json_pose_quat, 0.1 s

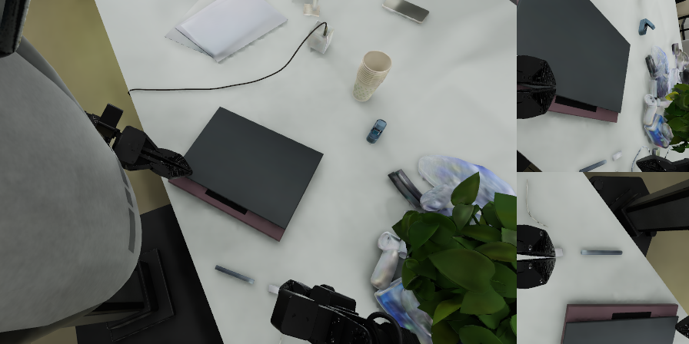R 258 -192 78, -29 43 -86, 67 73 14, 0. L 154 135 71, 71 -47 -53, -56 -83 -2, 0. Camera 205 -188 706, 15 37 -92, 93 -37 0
{"right": {"position": [0.258, -0.192, 0.078], "rotation": [0.216, -0.331, -0.905, -0.158], "gripper": 0.000}, "left": {"position": [0.154, 0.135, 0.071], "rotation": [0.136, 0.834, -0.262, 0.466], "gripper": 0.000}}

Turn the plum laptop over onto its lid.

{"right": {"position": [0.257, -0.192, 0.078], "rotation": [0.216, -0.330, -0.905, -0.158]}, "left": {"position": [0.145, 0.148, 0.068], "rotation": [0.127, 0.835, -0.243, 0.477]}}
